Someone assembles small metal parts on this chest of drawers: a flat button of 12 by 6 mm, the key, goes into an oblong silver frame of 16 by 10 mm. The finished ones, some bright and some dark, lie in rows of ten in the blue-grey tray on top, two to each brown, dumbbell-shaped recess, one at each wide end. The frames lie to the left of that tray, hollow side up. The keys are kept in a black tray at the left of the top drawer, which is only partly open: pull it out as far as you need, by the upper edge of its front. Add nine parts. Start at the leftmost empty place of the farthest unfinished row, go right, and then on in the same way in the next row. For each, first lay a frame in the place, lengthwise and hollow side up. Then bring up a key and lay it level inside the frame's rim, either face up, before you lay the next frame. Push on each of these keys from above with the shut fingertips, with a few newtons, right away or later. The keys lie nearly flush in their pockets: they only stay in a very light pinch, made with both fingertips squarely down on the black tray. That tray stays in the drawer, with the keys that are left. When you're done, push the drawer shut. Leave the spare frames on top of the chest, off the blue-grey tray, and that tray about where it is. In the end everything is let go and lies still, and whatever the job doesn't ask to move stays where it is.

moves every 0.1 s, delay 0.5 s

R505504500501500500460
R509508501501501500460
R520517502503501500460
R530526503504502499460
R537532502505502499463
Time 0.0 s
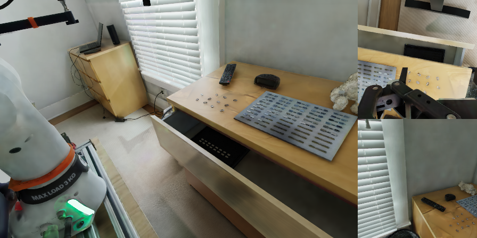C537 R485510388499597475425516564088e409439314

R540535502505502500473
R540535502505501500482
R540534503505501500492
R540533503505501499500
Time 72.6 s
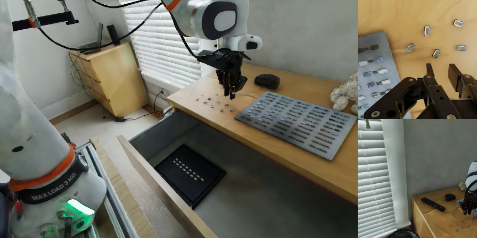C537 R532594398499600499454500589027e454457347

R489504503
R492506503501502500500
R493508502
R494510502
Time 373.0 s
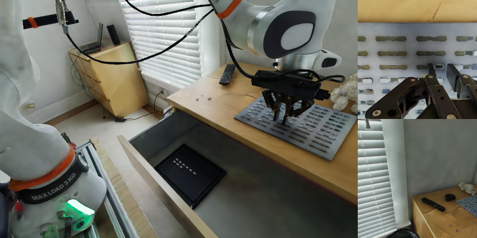C537 R566597359500600500435500576023e472465328

R493498498
R493499498
R493499498
R494499499
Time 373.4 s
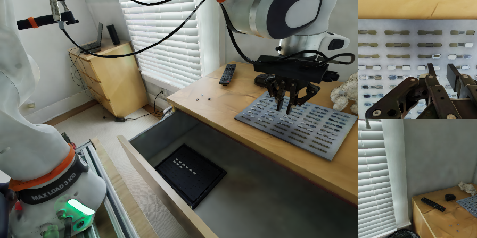C537 R566588359501600500435501576023e469462327

R495498499
R496497500
R497497500
R498498501
hold
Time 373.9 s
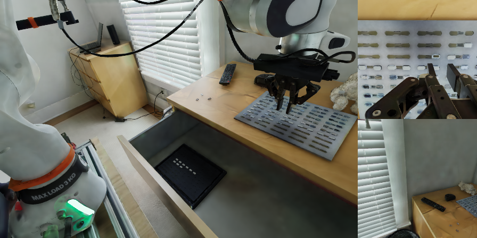C537 R566588359500600500435500576023e469461327

hold
hold
R502501500
R502501500
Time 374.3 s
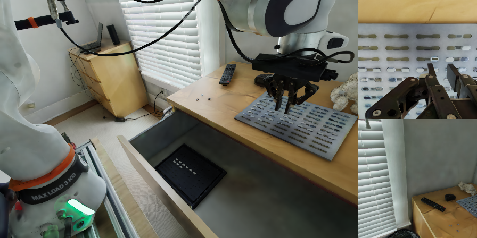C537 R564588358500600500435500576023e468460327

R502501500
R502501500
R502501500
R502501500
R502501500
R502501500
R502501501
R502501501
R502501501
R496501501500500500494
R490501502500500500494
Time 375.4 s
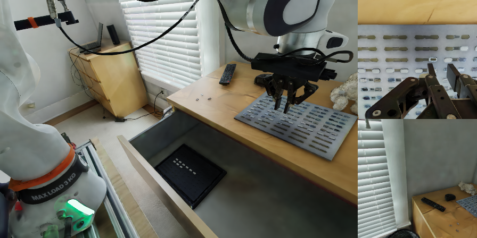C537 R564587358500600500435500576023e468460326

R476502503
R463501504
R452498505
R445495505
R445492504
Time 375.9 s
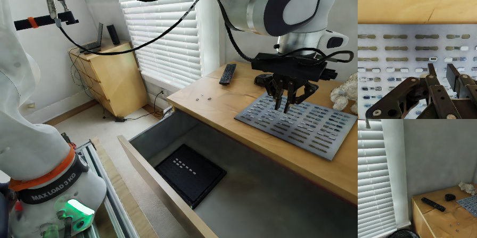C537 R564588358500600500435500576017e467460326

R443492503
R443492503
R442493503
R457493502
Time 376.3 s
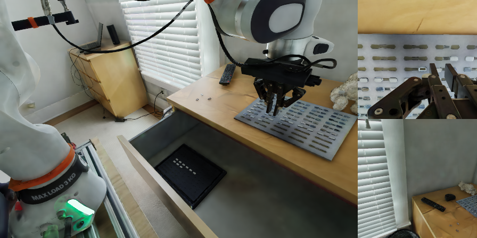C537 R556590360499600501434499575017e465458326

R457493502
R455494502499502498500
R450495503
R460494503
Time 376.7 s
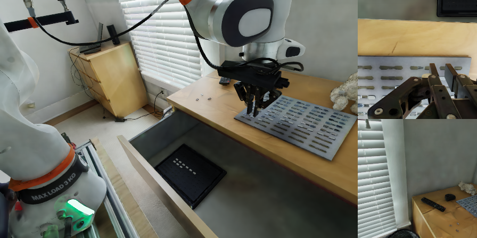C537 R540590362499600501433499575017e456451326

R458493503
R457493503
R451494504
R461494503
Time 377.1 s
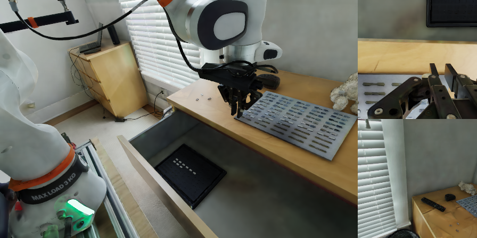C537 R529590363499600501433499575017e449447326

R459494504
R457494504
R452495505
R462495504
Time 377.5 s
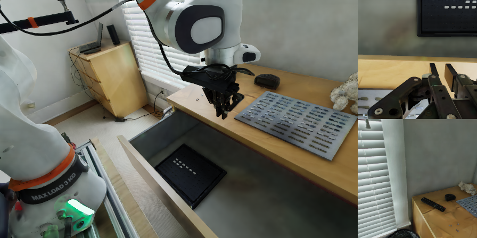C537 R517590364499600500433499574017e442445325

R462499504500501498500
R461504503
R456509504
R456518505
